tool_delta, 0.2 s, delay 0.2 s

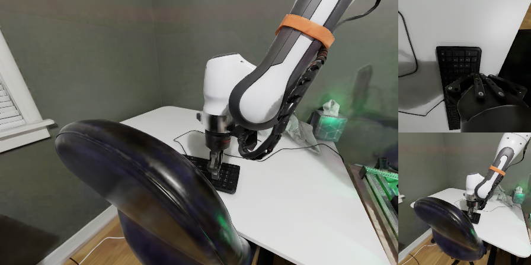R 53 341 388, 0 100 -1, -33 -1 -95, 0. Camera 389, 0 44 90, 100 0 0

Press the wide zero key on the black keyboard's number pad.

R498500515
